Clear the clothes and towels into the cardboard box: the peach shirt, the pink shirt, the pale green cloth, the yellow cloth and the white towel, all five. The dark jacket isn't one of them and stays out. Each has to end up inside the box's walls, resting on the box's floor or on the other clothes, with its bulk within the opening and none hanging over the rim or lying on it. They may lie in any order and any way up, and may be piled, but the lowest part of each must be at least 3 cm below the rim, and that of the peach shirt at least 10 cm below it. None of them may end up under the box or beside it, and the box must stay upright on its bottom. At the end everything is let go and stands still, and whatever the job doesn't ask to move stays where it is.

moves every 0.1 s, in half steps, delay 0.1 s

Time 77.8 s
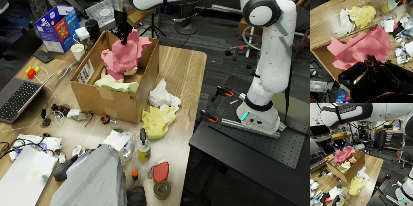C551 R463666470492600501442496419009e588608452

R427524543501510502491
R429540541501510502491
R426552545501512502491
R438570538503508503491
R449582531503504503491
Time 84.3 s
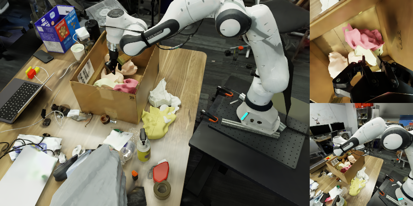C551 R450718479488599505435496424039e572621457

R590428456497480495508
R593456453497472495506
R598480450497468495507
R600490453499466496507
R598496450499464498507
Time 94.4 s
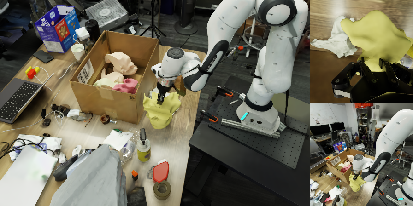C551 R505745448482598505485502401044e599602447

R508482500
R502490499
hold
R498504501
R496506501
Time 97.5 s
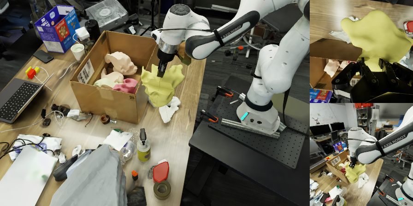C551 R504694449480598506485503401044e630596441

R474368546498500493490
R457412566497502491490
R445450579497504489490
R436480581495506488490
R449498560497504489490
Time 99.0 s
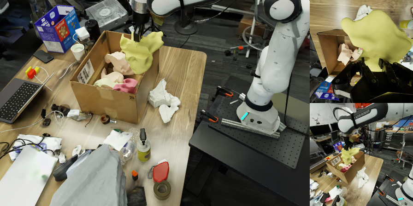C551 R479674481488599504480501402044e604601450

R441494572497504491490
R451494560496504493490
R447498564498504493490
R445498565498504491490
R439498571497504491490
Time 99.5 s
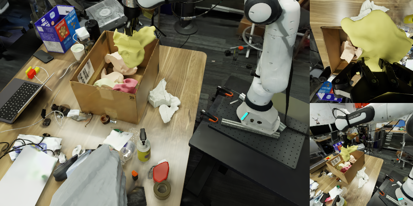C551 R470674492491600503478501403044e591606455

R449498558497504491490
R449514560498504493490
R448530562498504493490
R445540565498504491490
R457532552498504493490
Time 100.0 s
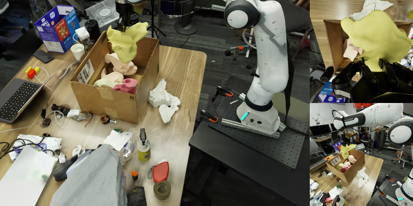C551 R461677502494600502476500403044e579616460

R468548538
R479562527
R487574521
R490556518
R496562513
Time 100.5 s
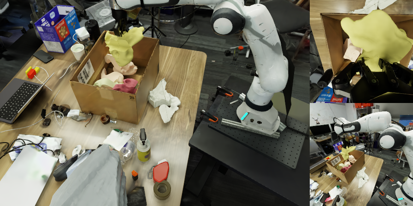C551 R456689508497600500475500403044e570625465

R503572509
R508584507
R513568506
R515572505
R515574505
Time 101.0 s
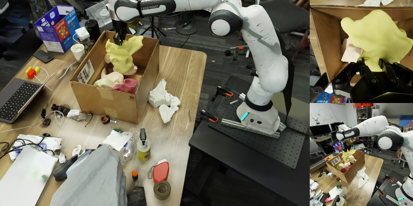C551 R455703509497600500475500403044e569627465

R516584503
R515568505
R513572504
R513574504
R513580504
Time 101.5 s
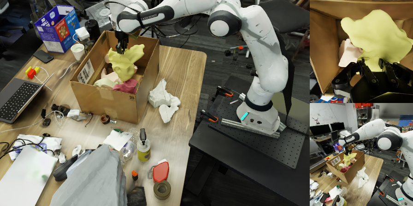C551 R456717509497600500474500403043e568628465

R513568504
R511560503
R511550503
R510544503
R510538503
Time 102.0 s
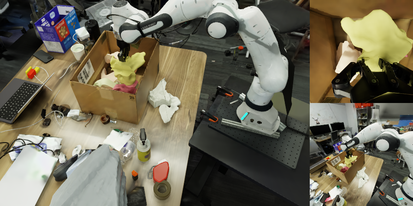C551 R457730508497600500474500403043e567631466

R509532505
R509526505
R507520504
R507518504
R507518504
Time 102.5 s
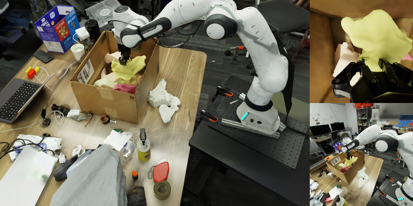C551 R458736508497600500474500403043e566632467

R507518504
R507514504
R507510504502500501526
R505504504502500501526
R505500504502500501526
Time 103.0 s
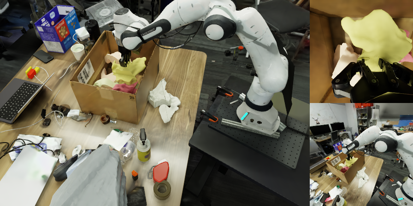C551 R458739508497600500474500403047e565633467

R505500504502500501519
R505500504502500501510
R505500504
R506500502
R504498499
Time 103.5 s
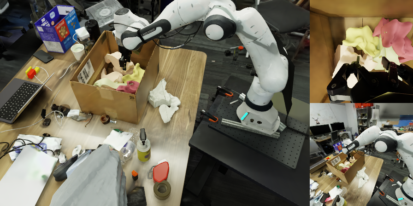C551 R458739509497600501474500403069e565633467

R503498497
R503496497
R503496497
R503494497
R504494499
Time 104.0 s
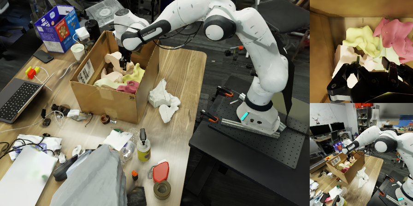C551 R458740509497600501474501403069e565633466

R502496499
hold
hold
hold
hold
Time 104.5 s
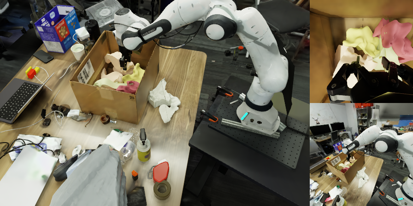C551 R459739509497600501474501403069e566632466

hold
R507456498
R516410496
R527370493
R539348489
R561350483
R580362478
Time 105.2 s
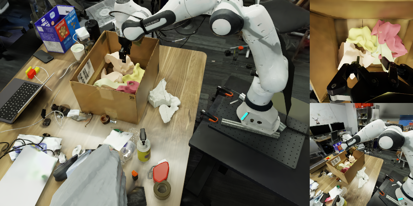C551 R460721509495600502474500403069e571625464

R596404472498506493500
R607440470498512493500
R612466469498518493500
R614486467498520493500
R610494466500522494500
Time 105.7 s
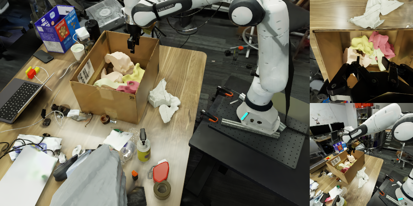C551 R475705505496600501470499404069e585611460

R608496466501522496500
R576498475502518499500
R575498479502518499494
R577498479504518499494
R586498478504520499495
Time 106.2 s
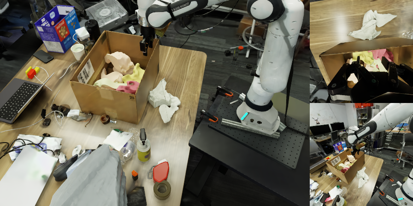C551 R492705499499600498462498408065e598603456

R565496484506516500500
R565506484506516500500
R569518485506516500500
R575530485507518498500
R570548488507514498500
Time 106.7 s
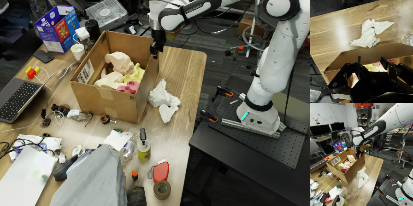C551 R505707495500600497454497411062e608599453

R561560491509510498500
R554568495508506500500
R542576500508504500500
R534578504508504500500
R527580506509504498500
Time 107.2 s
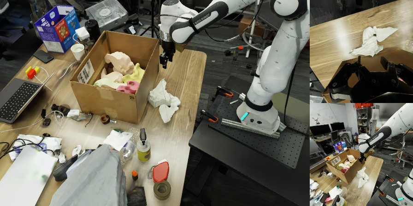C551 R517721491500600496450497413062e613598451

R514556510509502498500
R509562511509502498500
R507568512509502498500
R507578512509502498500
R504566516507502498500
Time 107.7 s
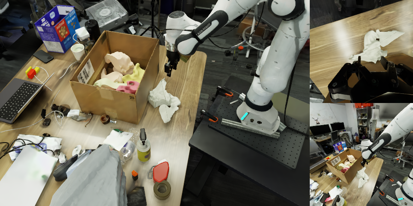C551 R523734489499600497450497414062e611599452

R499560516507502498500
R497550518507502498500
R495544515506502500500
R493540515
R492534514
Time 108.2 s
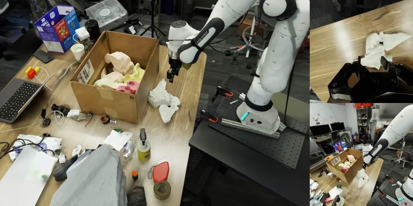C551 R526744488499600498449498414062e606600454

R489528516
R489526516
R487524515
R487524515
R488524513
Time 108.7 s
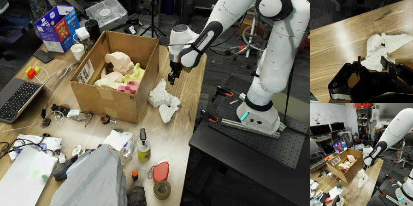C551 R528749488499600499449498414062e603601455

R485518514
R485514514
R483508514
R483506516
R481504515
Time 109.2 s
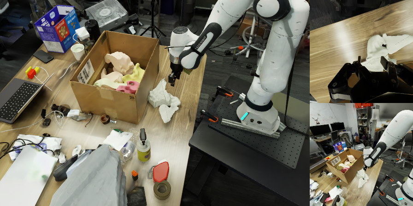C551 R529751488500600499449499414062e602602455

R481504513
R483504514
R484504510
R486504506
R489502501
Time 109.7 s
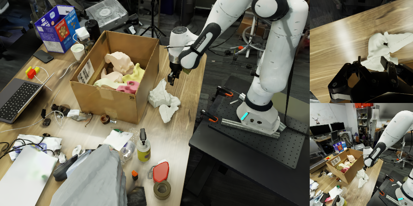C551 R527751490499600500449500414062e601602456

R494502498
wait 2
R504496499
R504496499
R502496499
R502496499
R502496499
R502496499
R502496499
R501526496499502498500
R499556496499504498500
R498586493499508498500
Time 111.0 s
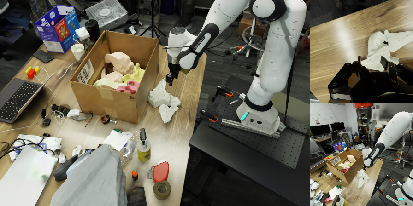C551 R526752490500600500448500414062e598604457

R495582496500506500500
R490592497500508500500
R486596498499510502500
R482604499499512502500
R484586499499510502500
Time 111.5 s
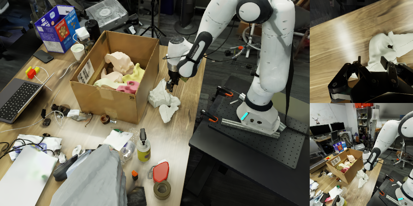C551 R527766488501600500446501416062e589609460

R485580502499508502500
R486574504499506502500
R486564504
R488556505
R488544505
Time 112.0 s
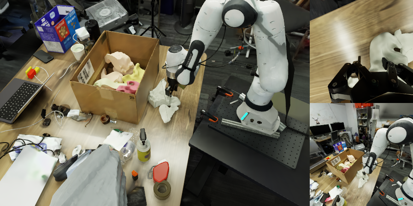C551 R526778488502600500444501417062e579616463

R491532503
R491522503499504504460
R493516504499504504460
R493512504499504504460
R494512505499504502460
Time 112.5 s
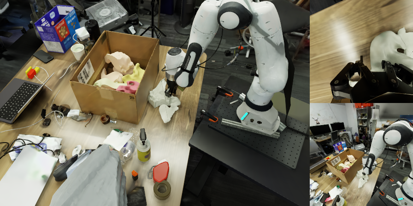C551 R526781488502600500444501417046e576619465

R495512503499502502460
R496512501499500502468
R498508501499498502478
R501508502500498500487
R503506503500498500491
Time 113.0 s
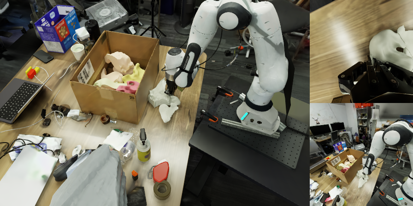C551 R525782488500600500442500419009e576620465

R503506503501498498491
R504506501501498498491
R504504501
R504504501
R504504501
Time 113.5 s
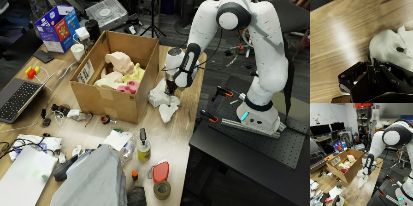C551 R525782488500600500443500418009e576620465

R504504501
R506486500
R511468499
R515438498
R518410497
R521374494
R522346490
R525332487
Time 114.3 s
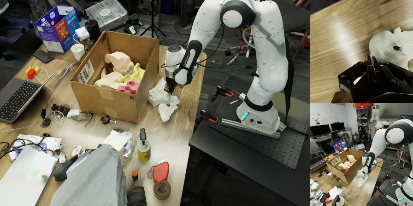C551 R524776490500600500443500418009e580616463

R529326486
R534330485
R538334486
R538338486
R539342487
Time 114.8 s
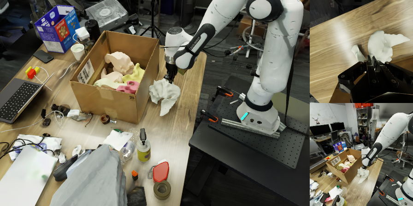C551 R523750489500600499444499417009e598604456

R537382488
R536422490505504497491
R536458492505506497491
R536478492504506495491
R533484493504506495491
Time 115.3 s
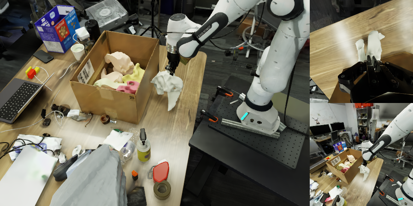C551 R524735489499600498444498417009e611599452

R529480494504504495491
R523478494
R516478496
R509484497
R504492499
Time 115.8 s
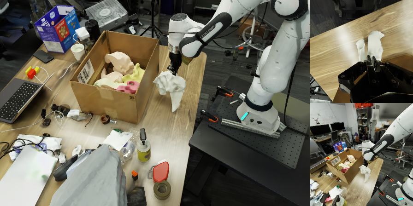C551 R527733488501600500443500418009e614598451

hold
R498504501
R496506501
R495506503
R495506503
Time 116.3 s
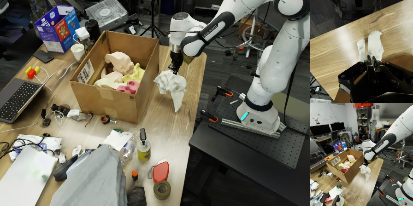C551 R528732487501600500443500418009e616598450

R495506503
R495506503
R495506503
R495504503
R493502502
R493500504
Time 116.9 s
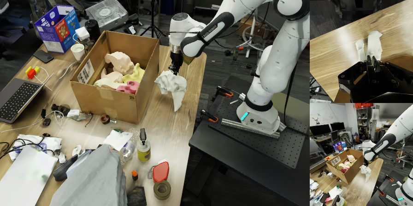C551 R528733487502600500443501418009e616598451

R493498504
R493498502
R496500501
hold
hold
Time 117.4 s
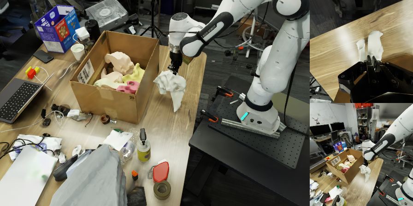C551 R528733488501600500443501418009e615598451

hold
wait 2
R500454500
R500408500
R502364499
R510336495
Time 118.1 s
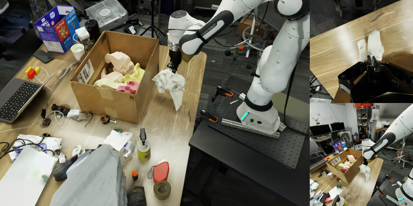C551 R526728489501600500443501418009e617598450

R515324492
R520328489
R520334489
R519340491
R517342493
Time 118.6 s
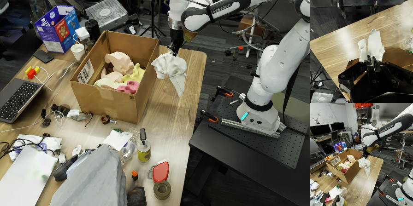C551 R525698489500600500443499418009e631596445

R515344492
R511344493
R506344493
R479356502501500498491
R453368509500500500491
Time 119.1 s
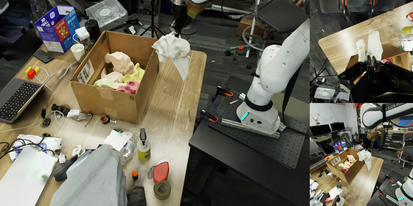C551 R526669489499600500443500418009e637597443

R429408514499500502491
R411446517500500500491
R401474518498500499491
R426490509
R424496509496502499491
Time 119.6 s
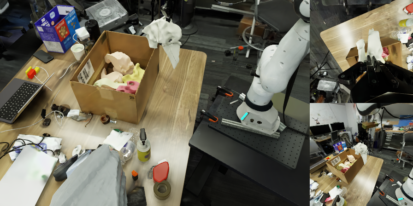C551 R513653493495600504443500418009e628596446

R420494509495502503491
R409492510494502505491
R427492505494500505491
R420494507496500505491
R411494511496500507491
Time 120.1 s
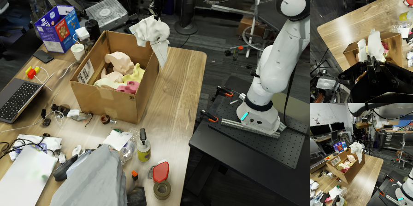C551 R501654497494600504443500418009e615598450

R400492514495500509491
R418494509496500507491
R413496511496500507491
R407494512497500510491
R397492515497500510491
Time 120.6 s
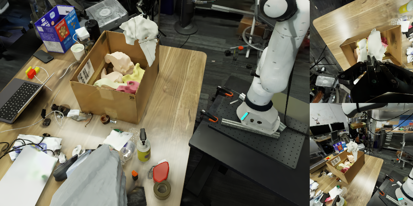C551 R487654500491599505443499418009e604601453

R417492511495500509491
R413494511495500509491
R408494514495500509491
R399492518495500509491
R419494513496500507491
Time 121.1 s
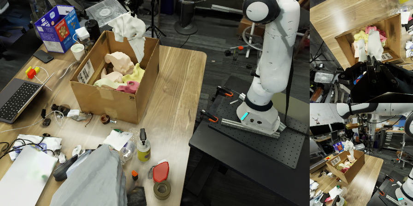C551 R473654504487599506444498417009e592606456

R421506514496500507491
R421516514494500507491
R412520515493500508491
R432514511494500507491
R443534510494500505491
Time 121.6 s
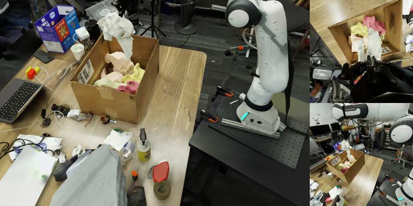C551 R458657507483598508444497417009e580615460

R452550508493500504491
R452566508493502504491
R460578507492502506491
R469586505494502507491
R481590501494502507491
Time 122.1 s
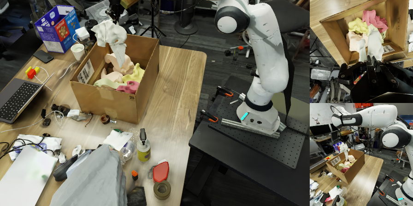C551 R450669510483598508444497417009e573622462

R495564496493502504491
R502562492493502504491
R505566491493502504491
R505580491493502504491
R507562490493502504491
